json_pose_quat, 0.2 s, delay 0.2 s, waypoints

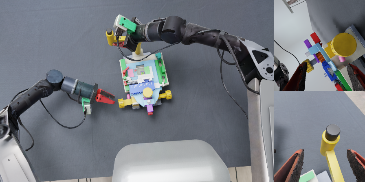R 586 68 255, 31 74 -60, 93 -37 2, 55. L 397 122 109, -35 -89 -29, 57 4 -82, 55. Camera 169 47 1035, 26 -3 -97, -10 -99 0
{"right": {"position": [0.586, 0.068, 0.255], "rotation": [0.242, -0.739, -0.504, -0.376], "gripper": 0.055}, "left": {"position": [0.397, 0.122, 0.109], "rotation": [0.051, 0.352, 0.720, -0.595], "gripper": 0.055}}

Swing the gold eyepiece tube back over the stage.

{"right": {"position": [0.596, 0.066, 0.259], "rotation": [0.250, -0.747, -0.478, -0.388]}, "left": {"position": [0.397, 0.123, 0.108], "rotation": [0.053, 0.349, 0.722, -0.595], "gripper": 0.056}}
